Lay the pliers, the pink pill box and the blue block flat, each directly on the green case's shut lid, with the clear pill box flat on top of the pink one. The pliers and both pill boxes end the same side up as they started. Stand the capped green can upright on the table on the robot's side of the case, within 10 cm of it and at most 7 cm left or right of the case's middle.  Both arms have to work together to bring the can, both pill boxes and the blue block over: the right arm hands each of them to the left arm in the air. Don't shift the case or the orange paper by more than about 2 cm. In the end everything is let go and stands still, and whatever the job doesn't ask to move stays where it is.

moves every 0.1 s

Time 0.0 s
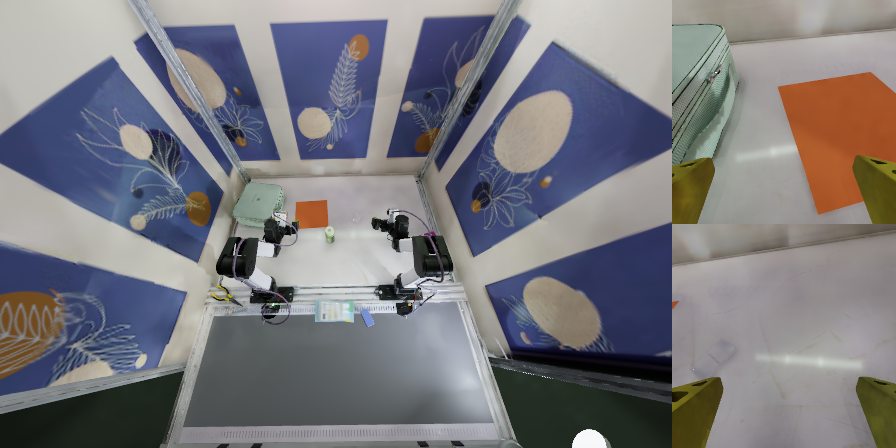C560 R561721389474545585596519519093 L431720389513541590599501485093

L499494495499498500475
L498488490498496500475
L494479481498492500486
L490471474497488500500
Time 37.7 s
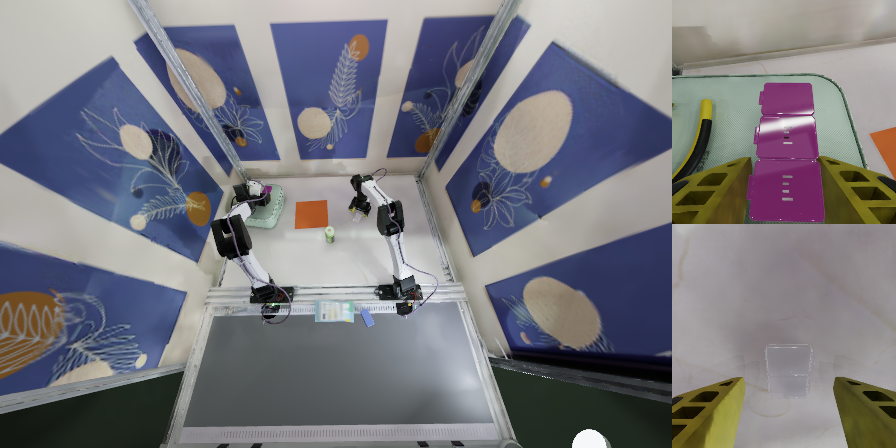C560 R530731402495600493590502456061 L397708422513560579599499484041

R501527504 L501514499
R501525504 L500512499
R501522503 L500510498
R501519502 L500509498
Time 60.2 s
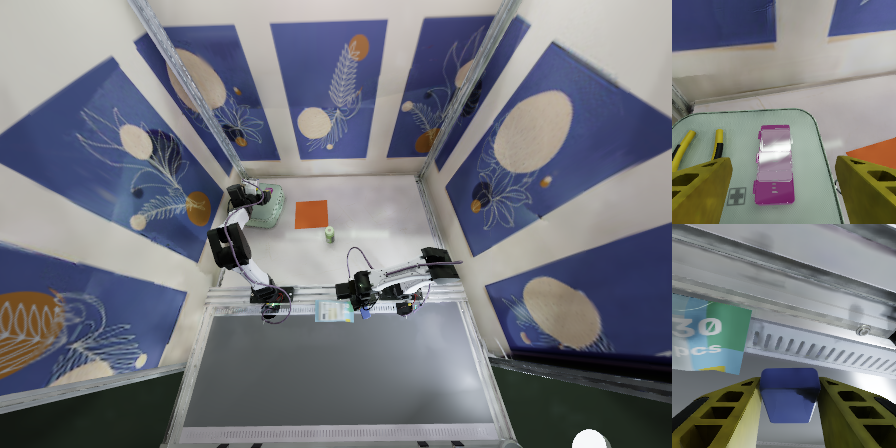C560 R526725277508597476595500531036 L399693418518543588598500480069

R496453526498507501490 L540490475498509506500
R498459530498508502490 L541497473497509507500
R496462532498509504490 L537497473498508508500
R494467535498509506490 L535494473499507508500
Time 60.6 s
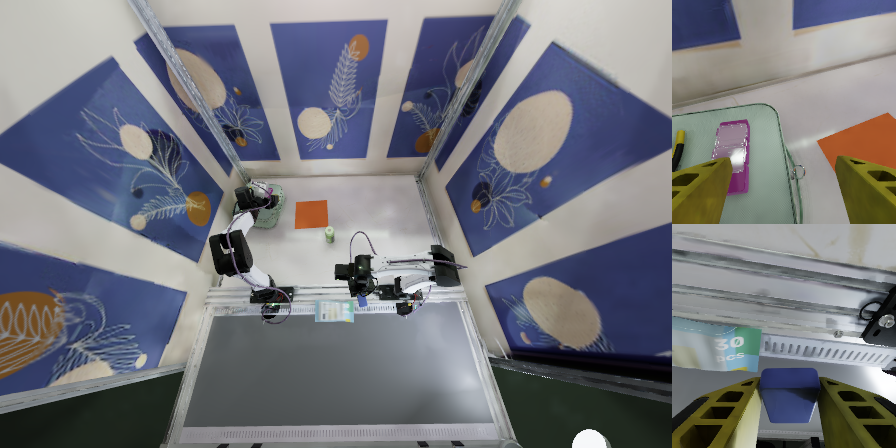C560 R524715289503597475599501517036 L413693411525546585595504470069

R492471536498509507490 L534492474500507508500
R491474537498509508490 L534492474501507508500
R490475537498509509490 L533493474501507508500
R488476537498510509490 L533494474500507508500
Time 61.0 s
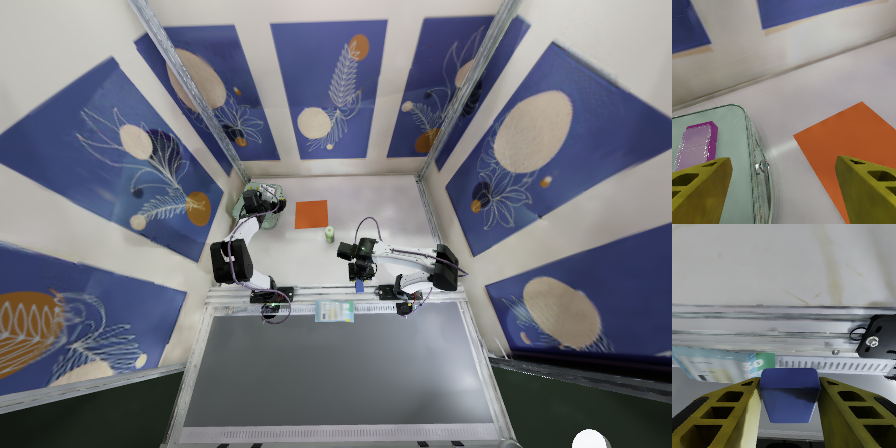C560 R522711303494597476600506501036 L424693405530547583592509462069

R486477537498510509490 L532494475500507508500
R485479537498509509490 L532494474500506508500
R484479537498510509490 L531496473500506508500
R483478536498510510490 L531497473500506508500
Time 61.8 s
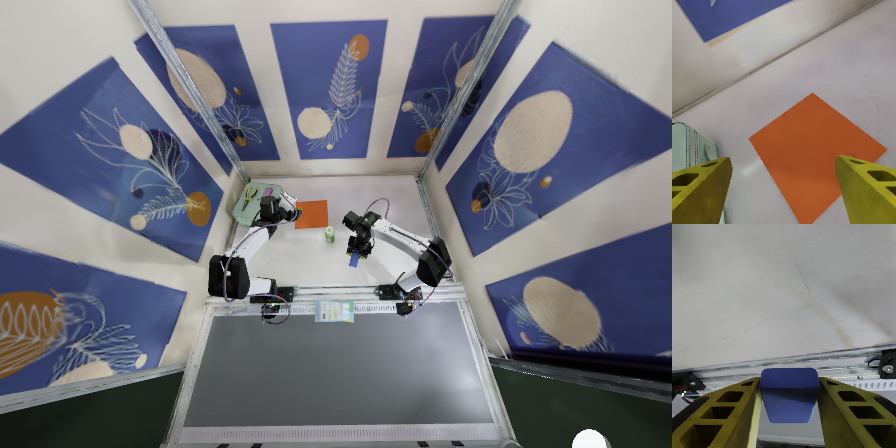C560 R519707328481596481596513474036 L446693393537549579584519449069

R476477543502512514490 L527497475501505508500
R474477545503512514490 L526497475501505508500
R473477546503513514490 L526498475502505508500
R473476548504514514490 L525498474502504508500
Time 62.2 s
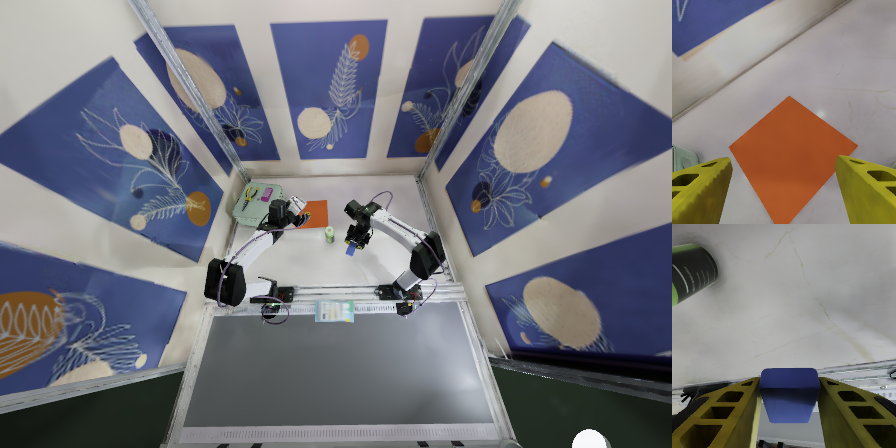C560 R517704341474596485591518462036 L457693387541550576578523442069

R473476549504515514490 L525499475502504508500
R474475549504515514490 L525497476502504508500
R474475550505516514490 L524497476502504508500
R474475551505516514490 L523498476503504508500
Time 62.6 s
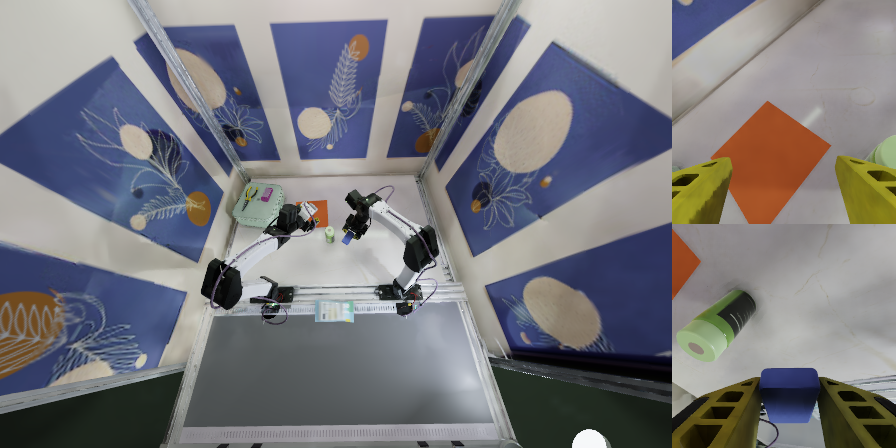C560 R514702355468594493582524448036 L470693379544552573571529436069

R475475551506516514490 L522497476503503508500
R475474553506516514490 L522497477503503508500
R475474553506516514490 L522496478503503507500
R475474554507516513490 L522496480504503507500
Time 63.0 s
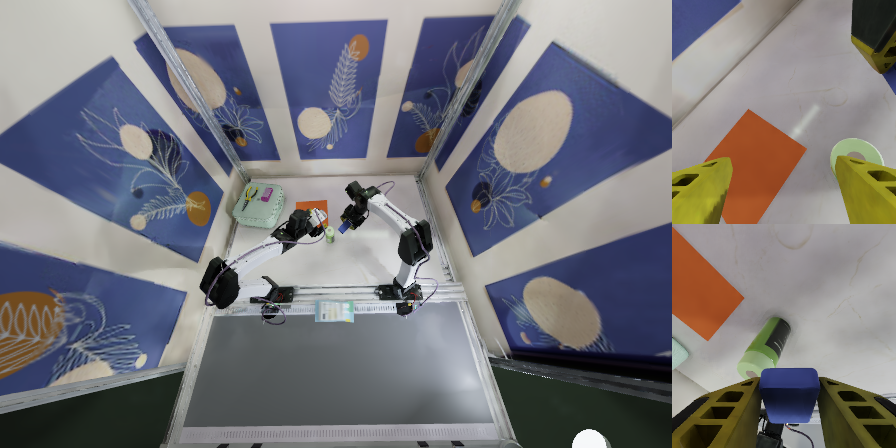C560 R510700369463593502572530437036 L480694372547553571564535432069

R476474554507516513490 L523496482504503507500
R480476541507511511490 L525497489504502506500
R484479528506507510490 L527498496503501506500
R488481517505504508490 L518494502503499504500
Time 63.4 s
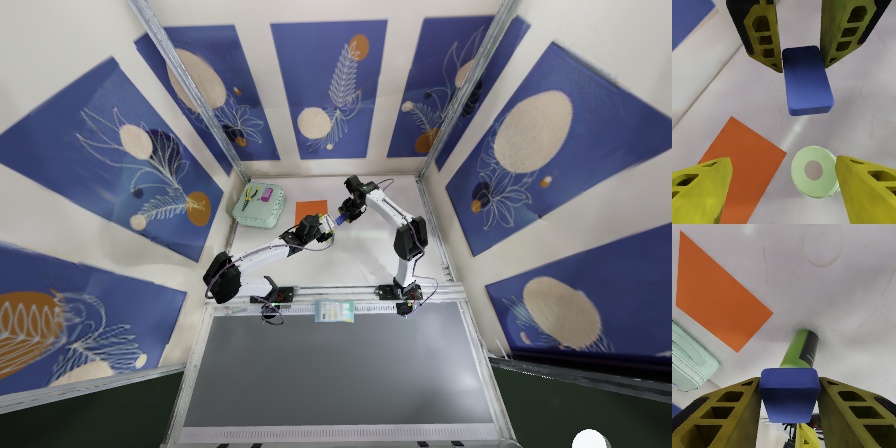C560 R508698377460591508564535431036 L489698367547556568557539428069

R489481514505502507490 L516486511504498501500
R489482514505501507490 L513483516505497499500
R489482514505501507490 L515483518504497499500
R490484512504501507490 L513484514504498498500
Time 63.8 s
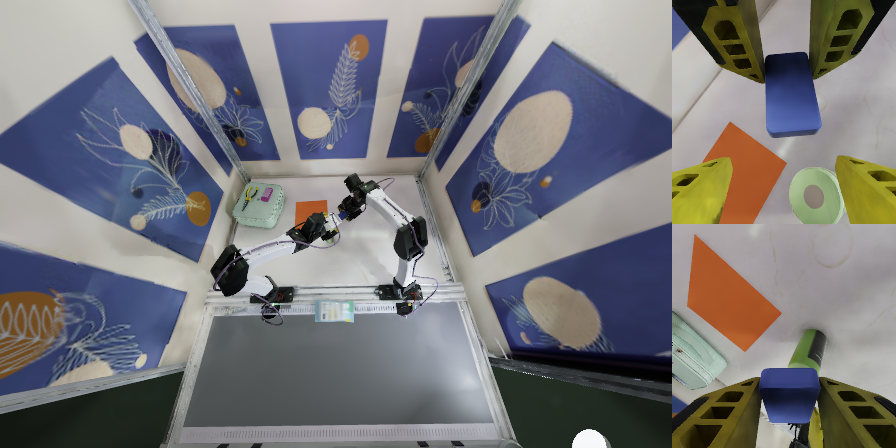C560 R506695379458590512562538431036 L493699371545557569557540429069

R493490508502500505490 L512483512504498498500
R495496503500500503490 L512482510504499497500
R496499500 L512482511504499497500
R498500499 L512482510504499497500
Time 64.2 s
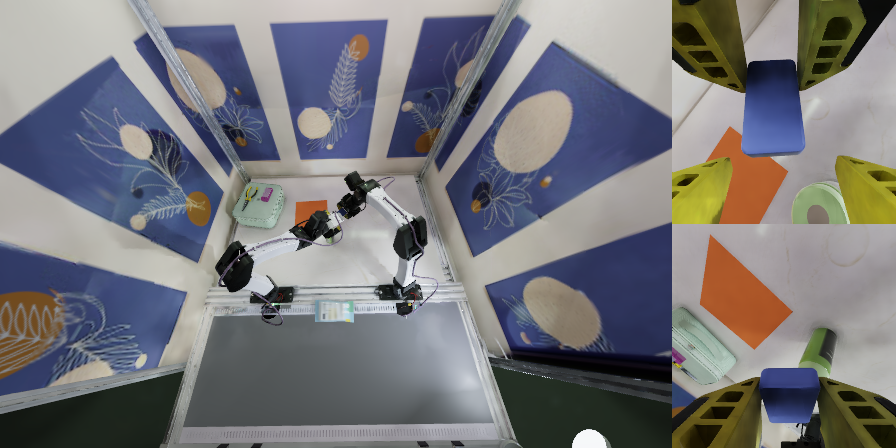C560 R505694381455588513560541431036 L496699373545557569557541429069

L511482509504499497500
L511482509504499497500
L510483508504499497500
L508483506504499498500
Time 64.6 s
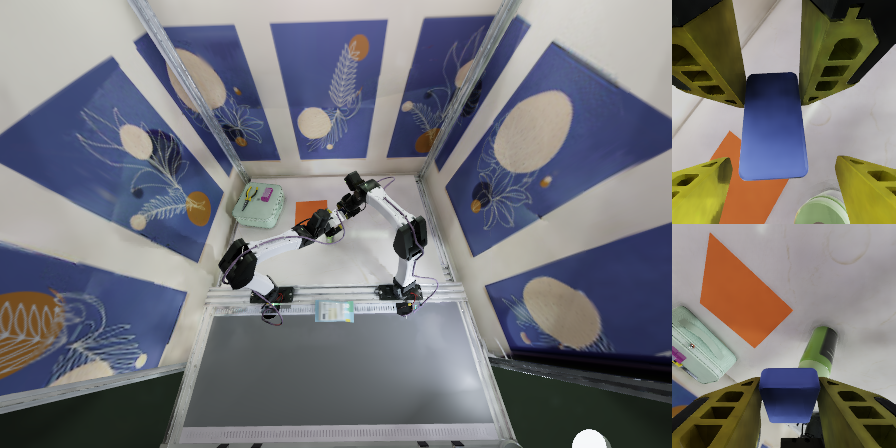C560 R505694381454588513560541431036 L498699375545557569557541429069

L506483504504499498500
L505483503504499498500
L505483503504499498500
L505483503504499498500
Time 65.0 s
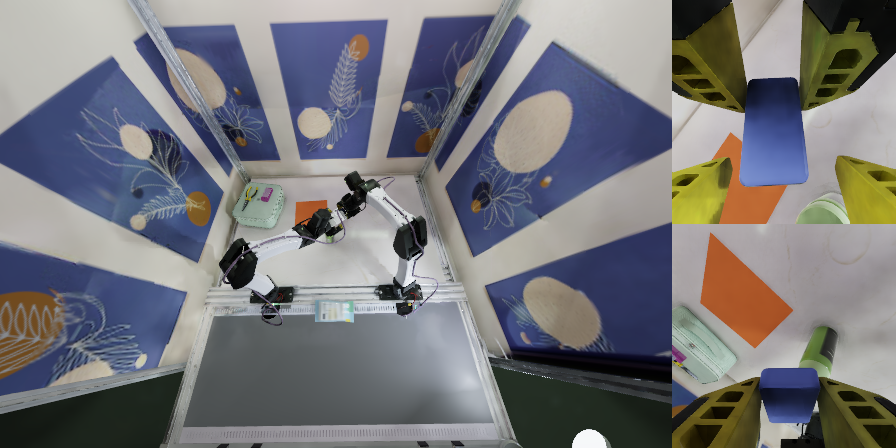C560 R505694381454588513560541431036 L498698375545556569558541429069

L504485503503499498500
L501491502
L499496501
hold
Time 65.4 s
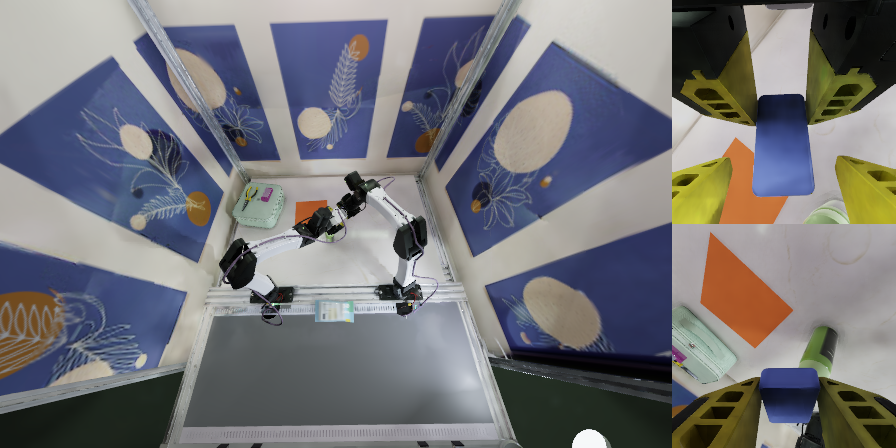C560 R505694381454588513560541431036 L499695376546554571559542431069

hold
hold
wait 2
L500499499500500499460
L500499499500500499460
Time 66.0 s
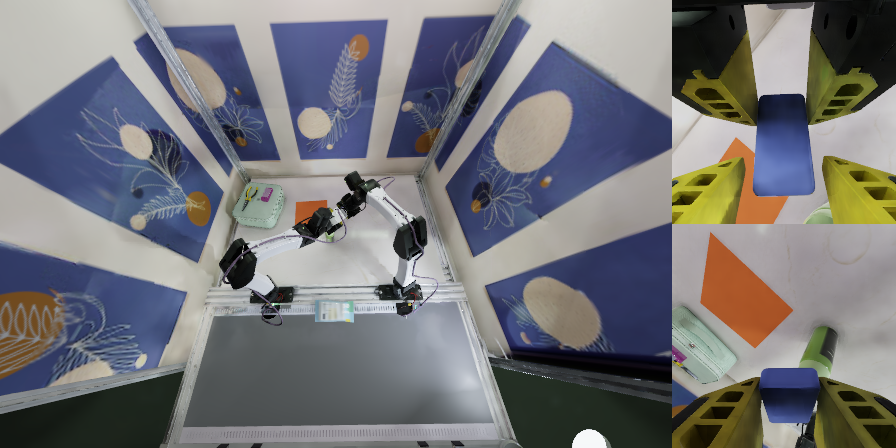C560 R505694381454588513560541431036 L499695376545554571559542431043

L500499499500500499460
L500499499500500499464
L500499499500500499464
L500499499500500499464
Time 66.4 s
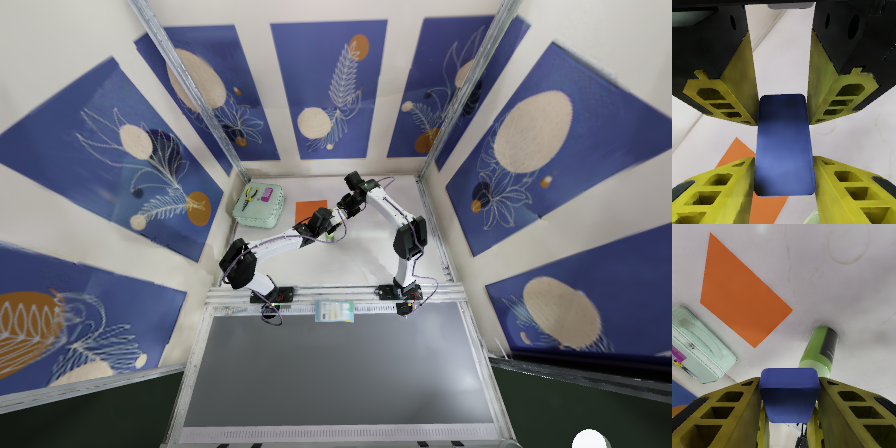C560 R505694381454588513560541431036 L499695376545554571559542431036

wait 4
R500500500500500500540
R500500500500500500540
R500500500500500500540
R500500500500500500517
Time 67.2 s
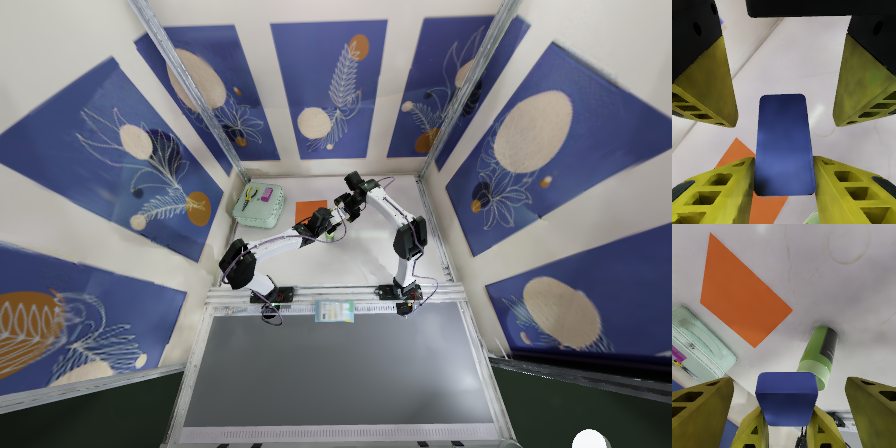C560 R505694381454588513560541431081 L499694376546553572560541431036

R500500500500500500512 L500502499
L500503499
L500503499
hold
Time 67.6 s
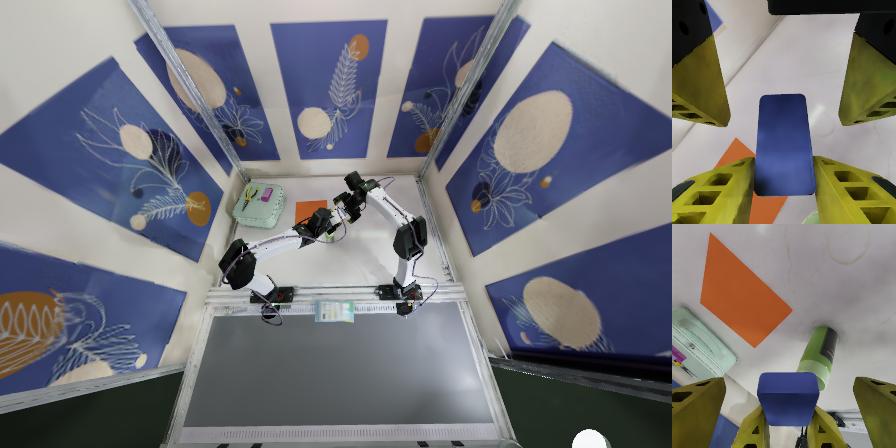C560 R505694381454588513560541431089 L499694376546553572560541431036

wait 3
R506496501501499499500 L495501496
R513491503501497498500 L489501492
R517492501503491494500 L479500489499500500490
R521497497504485489500 L472497490499498500490
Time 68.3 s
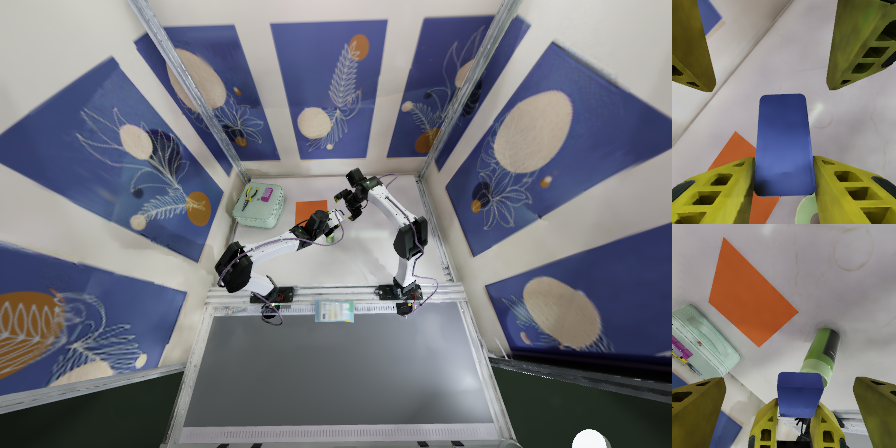C560 R506690383454587515561543433089 L497695374545553571560541431036

R518508490505480485500 L466499496499496499490
R516516487506478482500 L462504501497495499490
R514519486508477482500 L460510506495494500490
R511520487510477482500 L462510508494494499490
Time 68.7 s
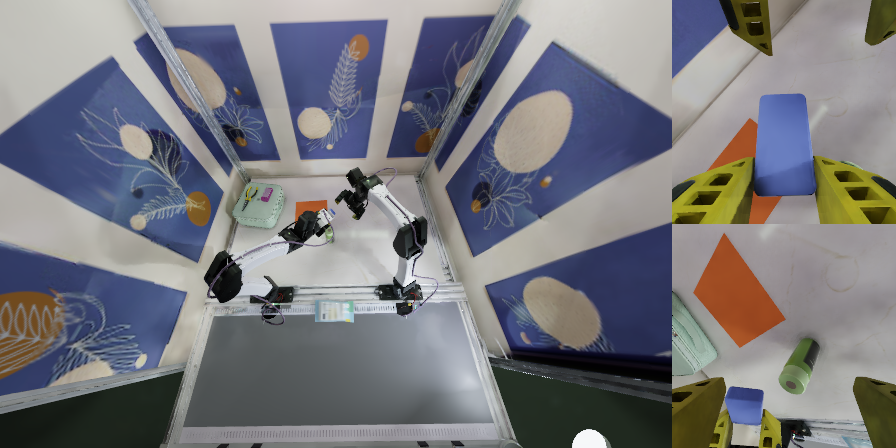C560 R509691382460591514575541448089 L486693373543551574565540435036

R509522485510476483500 L464510507493494499490
R510521485512476484500 L464511506493494499490
R509515489515476486500 L464512505492494498490
R508508492518476489500 L464512505492494498490
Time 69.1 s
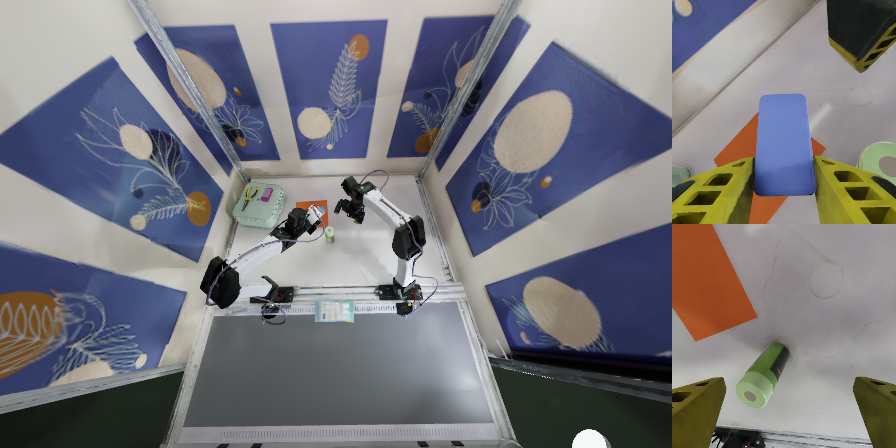C560 R510701377472595511591530472089 L473693378538551577572536440036

R506499494521475492500 L464512504492495497490
R505497496523475494500 L464512504492495497490
R504497497523475495500 L465512503492495497490
R503499498523476495500 L466512503492495497490
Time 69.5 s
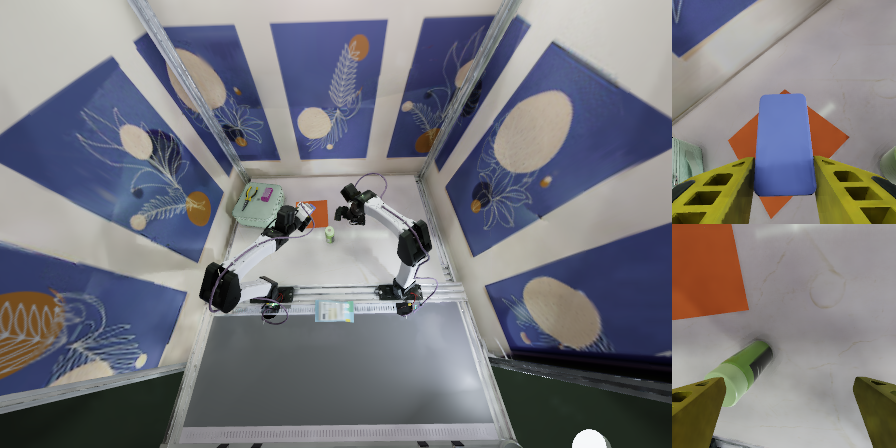C560 R511703374474595518596527494089 L462694381534552578577532445036

R502500498524476496500 L467512503492495496490
R502500499524476498500 L466513503492495496490
R501499499524475499500 L466513503492495496490
R499497501525475501500 L467512503492496496490
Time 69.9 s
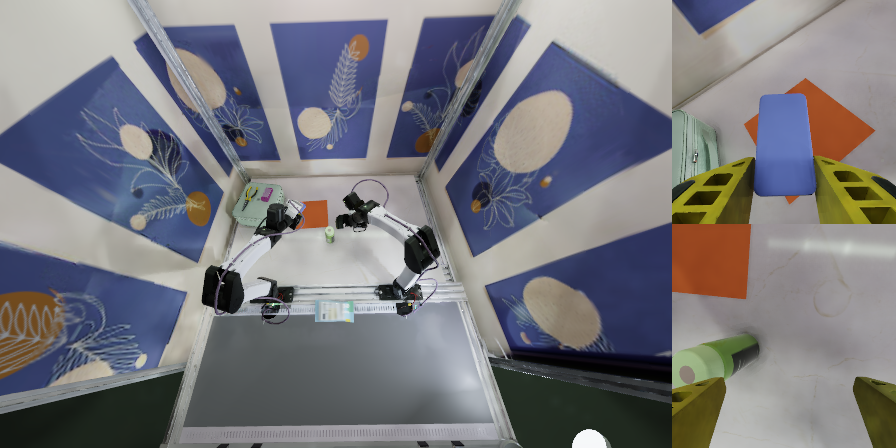C560 R513708370471592527595523523089 L449695385529553580584526452036

R497496501525475502500 L468512503493496495490
R496496500525475503500 L469512503493496495490
R495495500524475505500 L469513504493497495490
R493495500524474507500 L469514504492497495490
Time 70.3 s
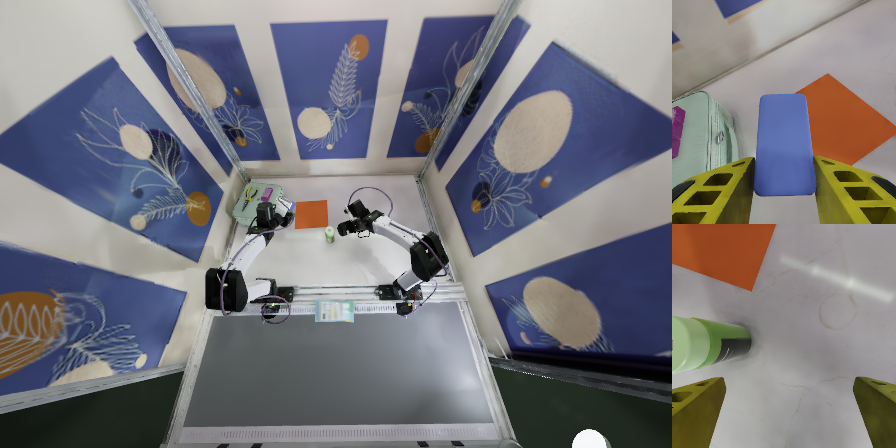C560 R513712368464587535587517547089 L437695387525553581589521459036

R493495499523474509500 L469515506492497495490
R492494499523474511500 L470515507492497495490
R493492500522474512500 L471512508493497495490
R491490499522474513500 L470507510495496495490
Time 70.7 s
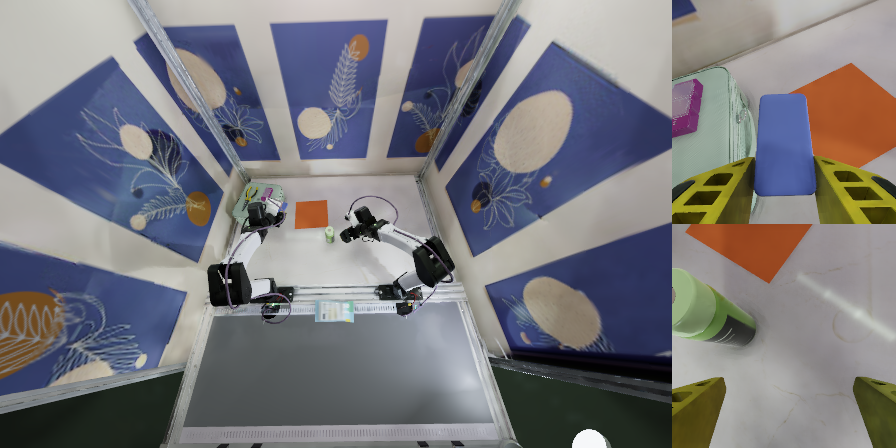C560 R514716366451579536573515567089 L425699389521556580592515465036

R490489498522473514500 L469504511495496494490
R490490496522472515500 L469504512496496494490
R490490495521472516500 L468505512496496494490
R490490493521472517500 L469507511496497494490
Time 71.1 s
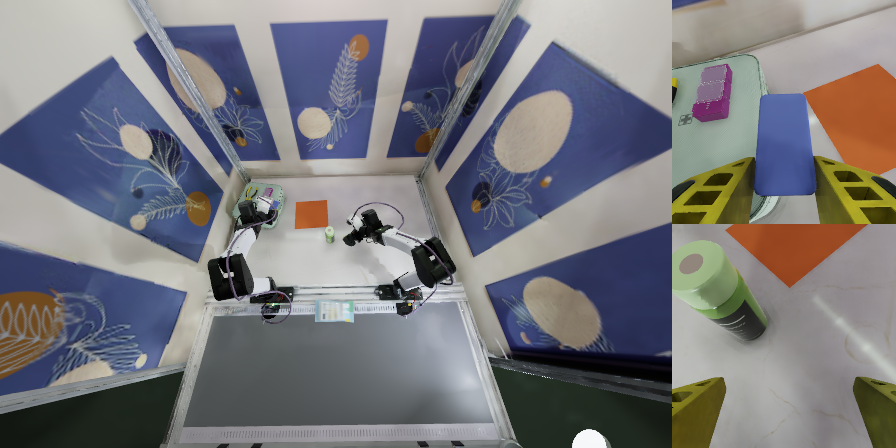C560 R514718365435569533555512582089 L414700392517557581596511473036

R488492492520472518500 L468507511496497493490
R487497490519472518500 L468507511497496493490
R486503490516474518500 L470508510497496494490
R486504489515476518500 L474509509498497494490
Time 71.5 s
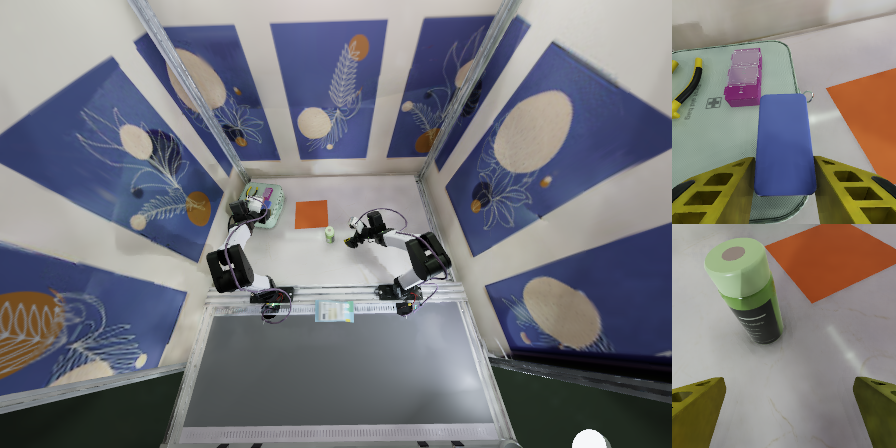C560 R512721364420555524535509593089 L404703394514558580598505479036

R487501490514480517500 L478507510499498494490
R487498491513484515500 L481504510500499495490
R488497493512488514500 L485502510500499496490
R490497494510491512500 L487500509501500496490
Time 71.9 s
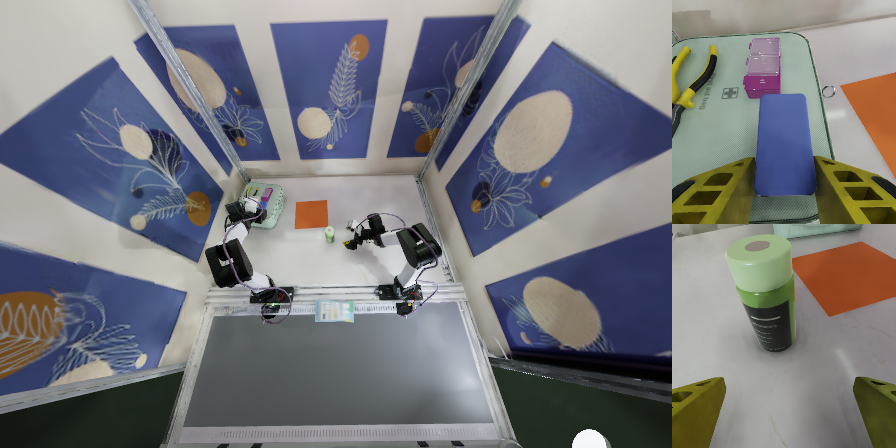C560 R508724363412544518523506597089 L398705395513559580598503482036

R492499494508493510500 L489501508500500496490
R493498493507494509500 L489502507500499496490
R493499493506494509500 L489502507500499496490
R493501491504495509500 L489502507500499496490
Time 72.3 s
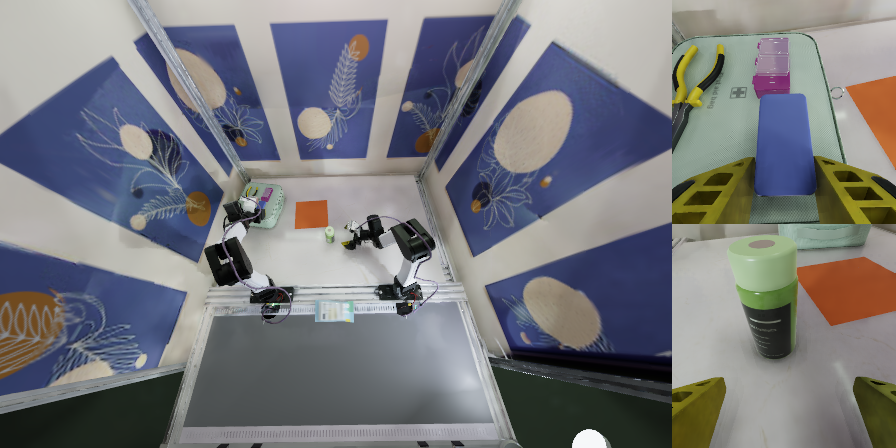C560 R506726364409538517519502598089 L396705395512558580599502484036

R495501491503495508500 L489502507500499496490
R497498490502496506500 L492502507500500496490
R498494491502497505500 L495501506500500496490
R499494490502497504500 L496500506500500497490
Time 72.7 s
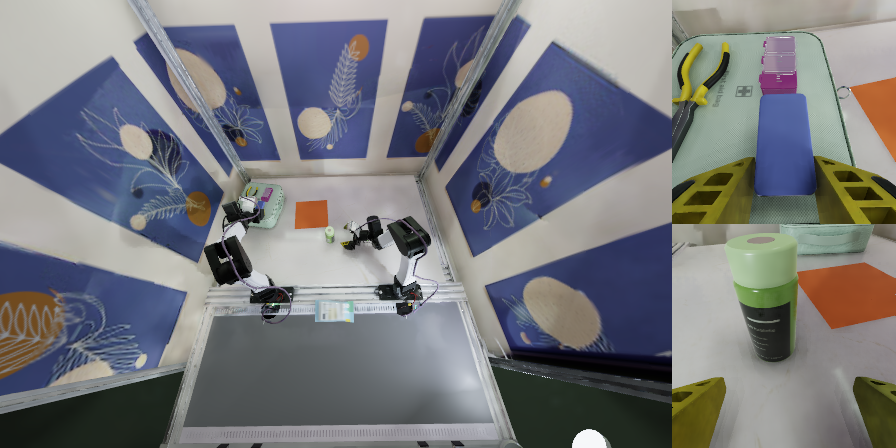C560 R506727365408535517518501598089 L395705396512558580599502484036

R500496490501497503500 L496500506499500497490
R500498489500497503500 L496501506499500497490
R500498490500497502500 L497502504499500497490
R500497494 L499504500498500497490
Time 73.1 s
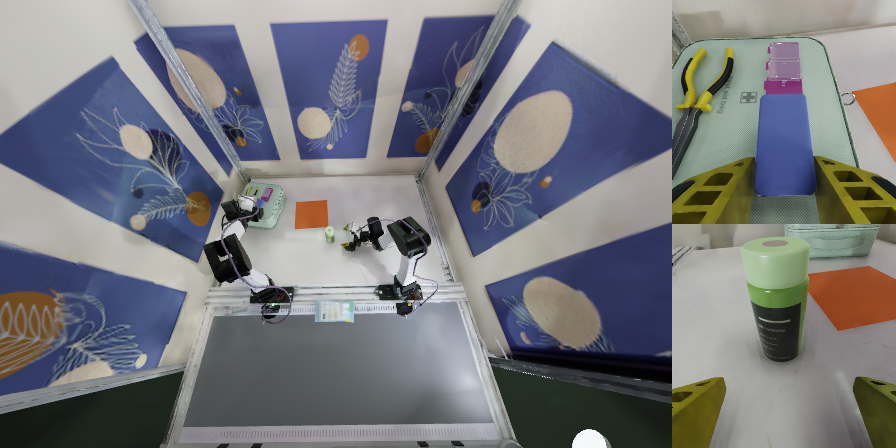C560 R506726363407533515516501599089 L393705397512558581599500485036

R500498497 L500503499
R500498499 L501502499
L501502498
L501503497
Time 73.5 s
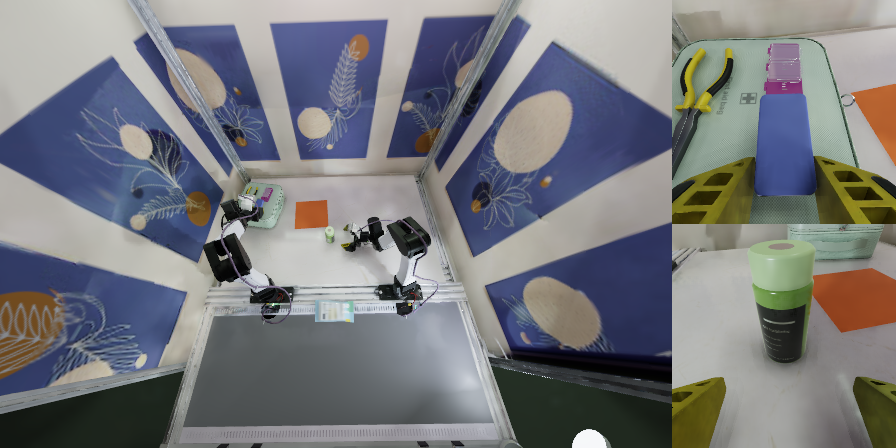C560 R506726362406532514515501599089 L393705398513557581599499484036

L501503498
L500502498
hold
hold
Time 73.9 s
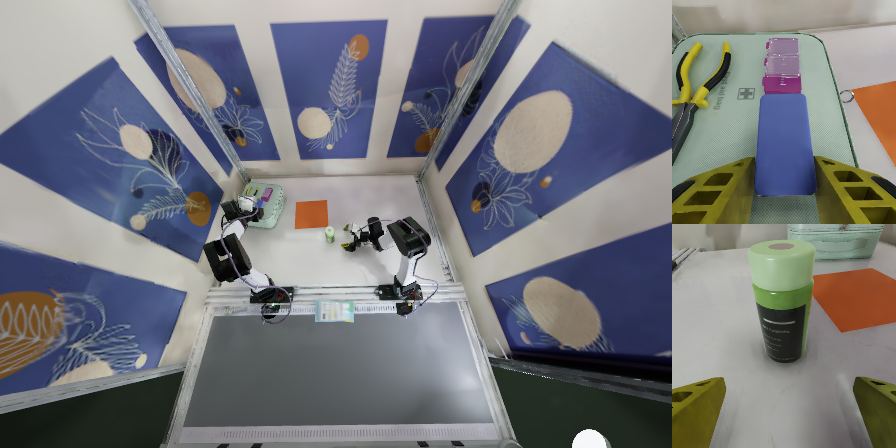C560 R506726362406532514515501599089 L394706397514559580599498484036

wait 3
R492501501 L500502501
R485503502 L500504501
R474506504 L500508500
R471508508 L500510500
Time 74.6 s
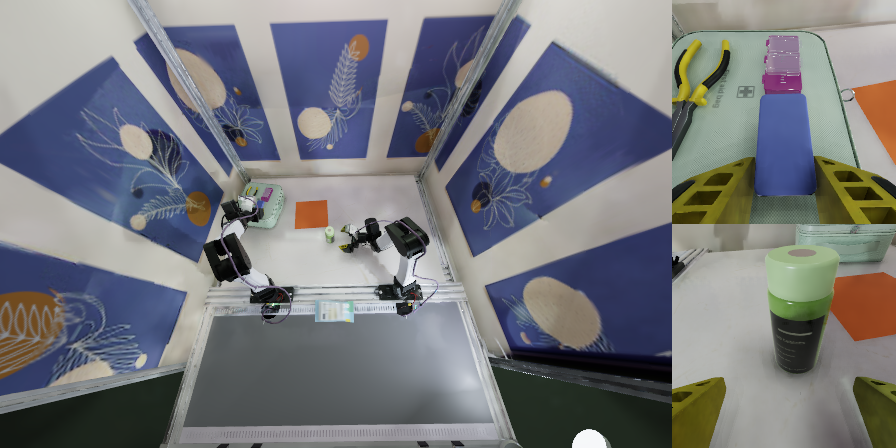C560 R501726359406532510511501599089 L394706397514559579599498484036

R471510514500504500500 L500511500
R481507516501505500500 L500509500
R484506517501506500500 L500509500
R485505516501506500500 L501510499
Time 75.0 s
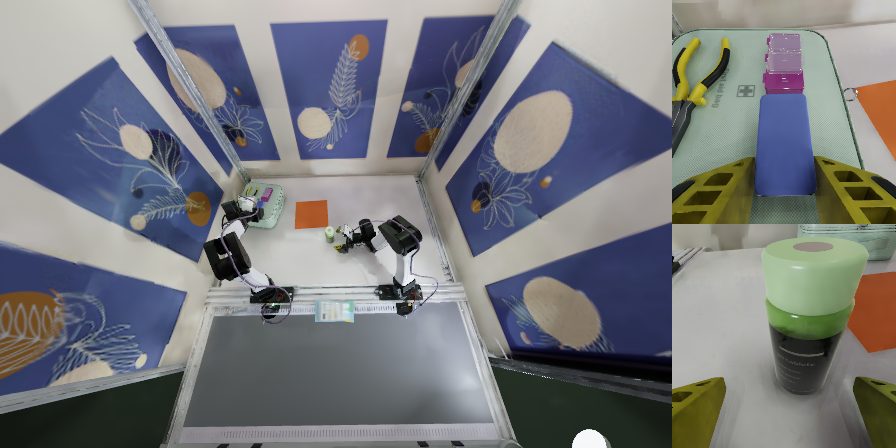C560 R495728360406532511512502599089 L393707398514559580599498484036

R483506514501505500500 L501511498
R484506513501504500500 L501511498
R486506514501504499500 L501511498
R487506514501504499500 L501510498
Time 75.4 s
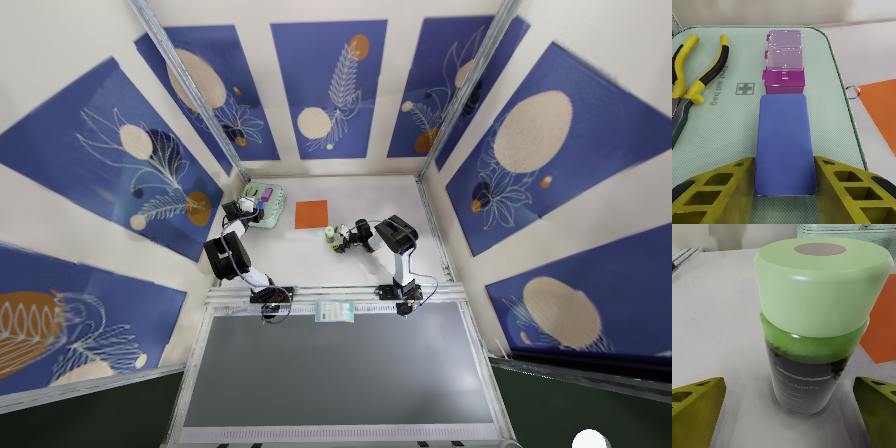C560 R491728361406532511512501599089 L393708398514559580599498484036

R487507513500504499500 L501510498
R488509511499504499500 L501510498
R491509510499504499500 L501509498
R493507511500504499500 L501508498
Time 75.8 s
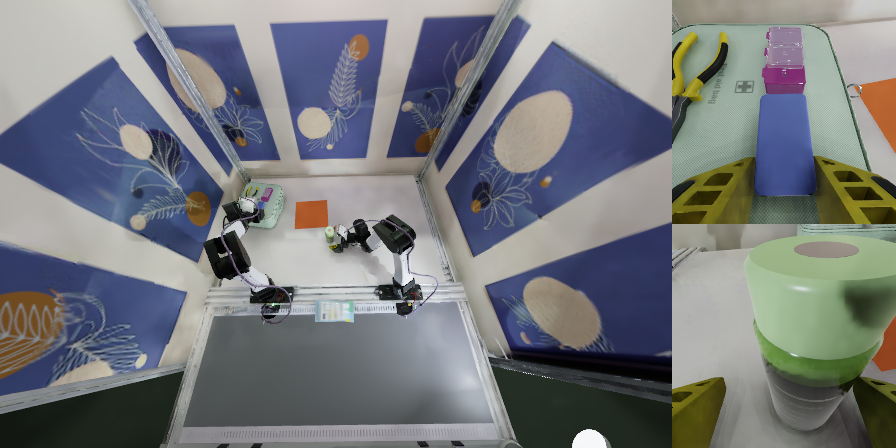C560 R489729361406532511512502599089 L393709398514559580599498484036

R495505511501504500500 L501508498
R495505511501504500500 L501507498
R495505511501504500500 L501506498
R495506510501504500500 L501503499
